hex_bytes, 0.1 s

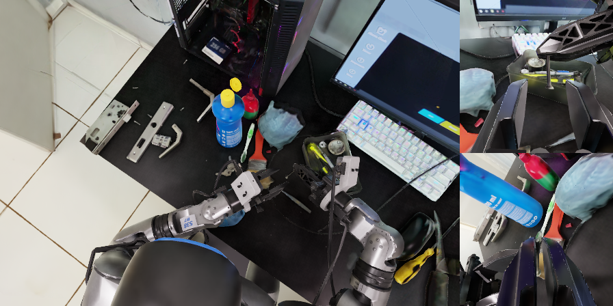R 136 636 133, -59 37 72, 66 73 17, 5. L 96 649 114, 89 9 45, 46 -10 -88, 31. Camera 753, -2 97 25, 100 2 0

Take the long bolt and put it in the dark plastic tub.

7FD8257D57BC7A17E2FFF7F877375D79F7488487A7
